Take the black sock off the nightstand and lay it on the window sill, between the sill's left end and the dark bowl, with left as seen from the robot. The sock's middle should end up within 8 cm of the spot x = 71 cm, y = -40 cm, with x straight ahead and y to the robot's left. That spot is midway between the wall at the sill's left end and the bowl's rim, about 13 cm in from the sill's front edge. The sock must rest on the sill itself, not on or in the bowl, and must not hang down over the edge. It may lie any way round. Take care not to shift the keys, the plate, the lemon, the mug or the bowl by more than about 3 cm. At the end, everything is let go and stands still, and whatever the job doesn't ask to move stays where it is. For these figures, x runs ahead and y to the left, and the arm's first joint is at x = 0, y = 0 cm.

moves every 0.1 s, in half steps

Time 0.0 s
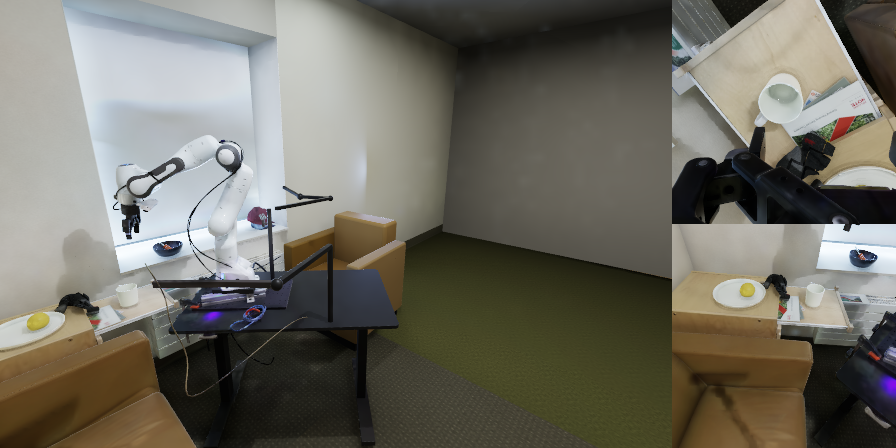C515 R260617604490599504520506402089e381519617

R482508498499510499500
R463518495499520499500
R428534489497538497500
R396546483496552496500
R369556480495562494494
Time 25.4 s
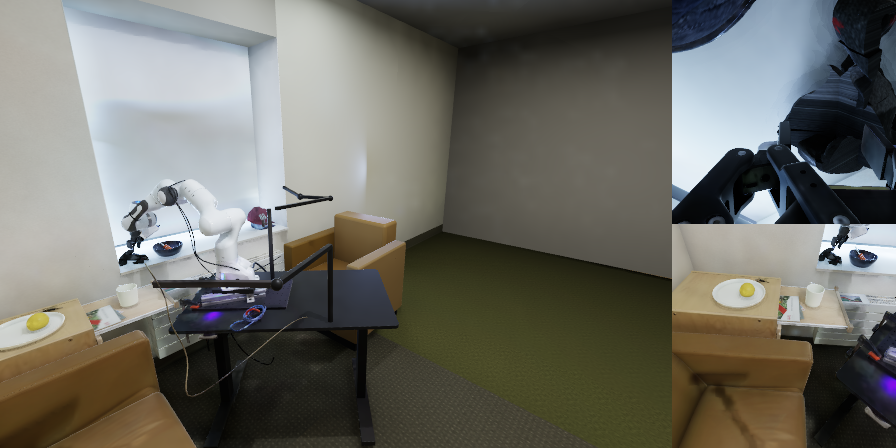C515 R181671719467593519486515402061e299570654

R585352446499502496526
R600360432498502494516
R607382421498502494512
R610402419498502494500
R601424424498502494506
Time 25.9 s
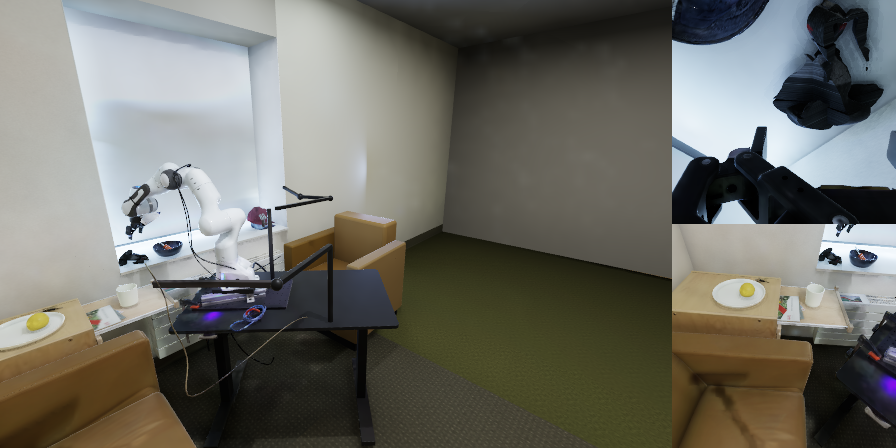C515 R191649711468593518488515402086e309549648

R592440435499504496500
R571462453499504496500
R553478469499506499500
R539488481499506499500
R529492488500506500500
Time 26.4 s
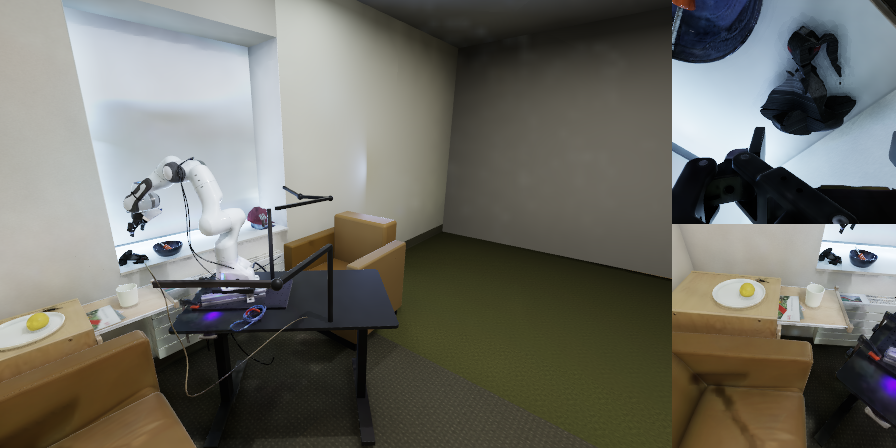C515 R198644705469594517489514402088e315540643

R525492492500506500500
R520490493500506500500
R517488495
R513488497
R507492499
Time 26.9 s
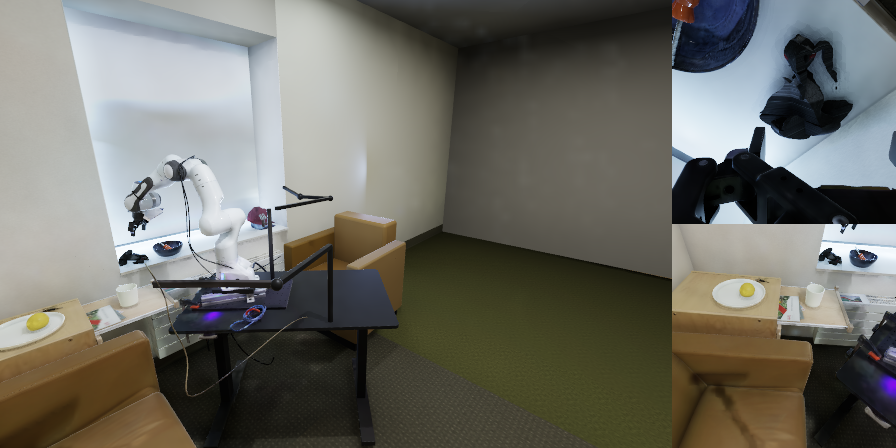C515 R201643704470594517487514402088e317538642

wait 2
R497504503
R496504504
R496504504
R496504504
R496504504
R496504504
R496504504
R496504504
R496502504
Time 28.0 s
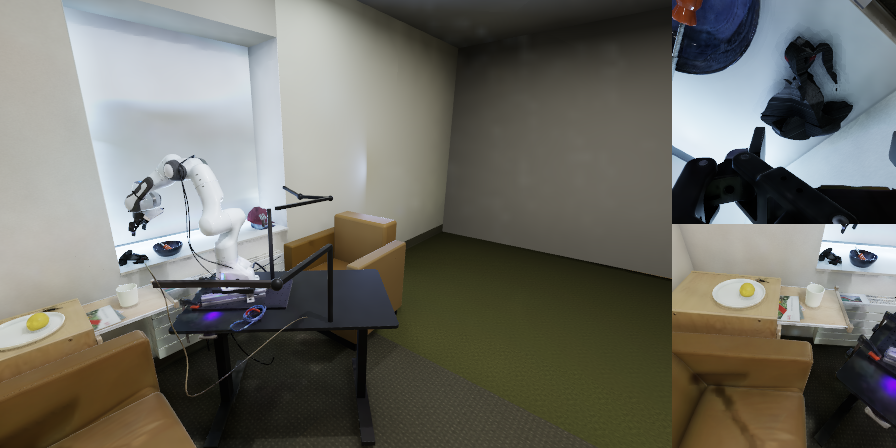C515 R202643704470594518487514402088e318538642

R496502504
R496500504
R496498504
R496498501
hold
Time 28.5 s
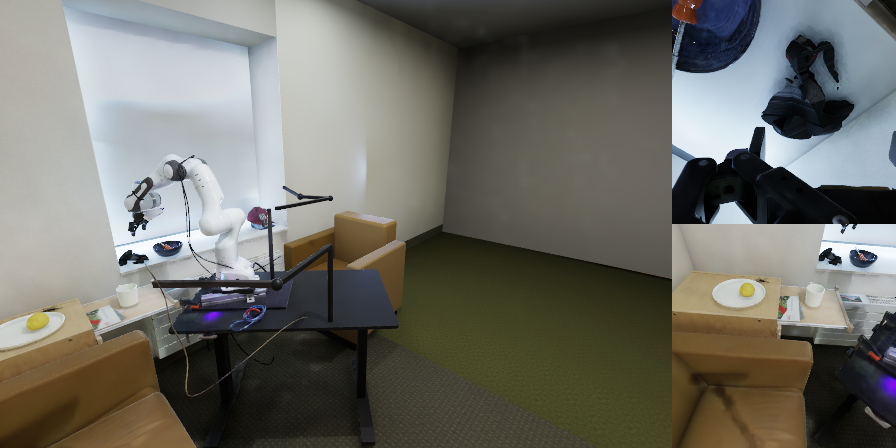C515 R201643704470594518487514402088e317538642

hold
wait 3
R517500483
R533500465497498500500
R561502427496494501493
R586500392494492502493
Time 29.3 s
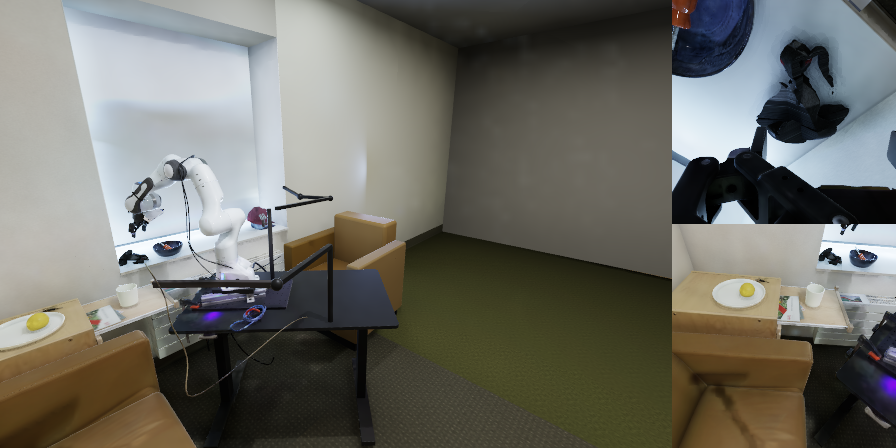C515 R203644701470594517487514402084e318537641

R598500351493488501489
R602500326491488502495
R579508309491486502493
R555518304493488504500
R517528311493488504495
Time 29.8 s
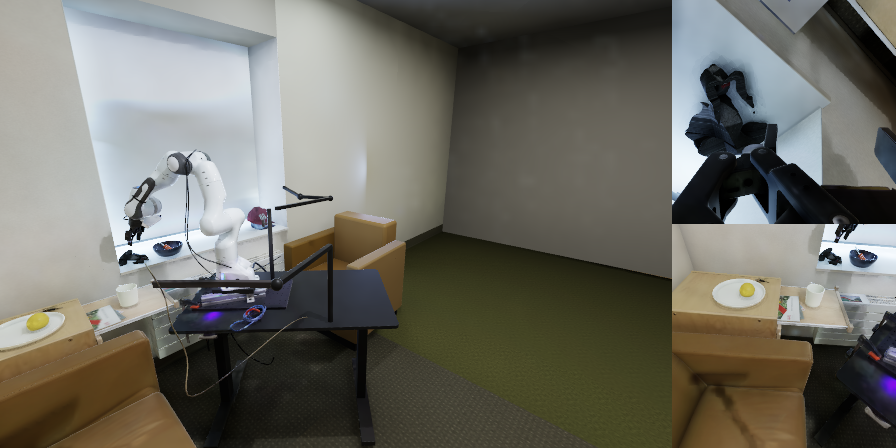C515 R212648671468594511496510401072e326529632

R486538322493488504500
R457544340496488504494
R434550353496488504500
R416558361496490504494
R402562365496490504500
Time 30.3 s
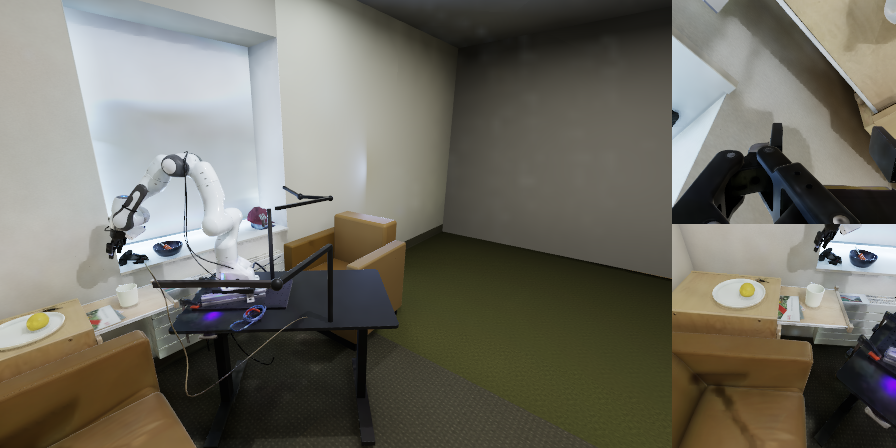C515 R203656639466594505504506400065e320532625

R392564366497488505494
R386564369497488505500
R384564370497488505495
R383564371497488505500
R384564373497488505495
